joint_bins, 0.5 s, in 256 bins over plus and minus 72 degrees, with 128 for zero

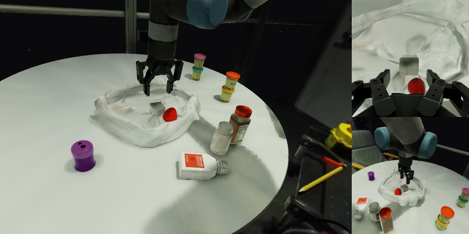R joints -191 -57 98 -131 -90 17, 643 12 87, 0 0 -100, -47 -88 0, 62. Camera 299 457 383, 42 -70 -57, -80 -58 12

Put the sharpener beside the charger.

128 134 129 121 129 128 186
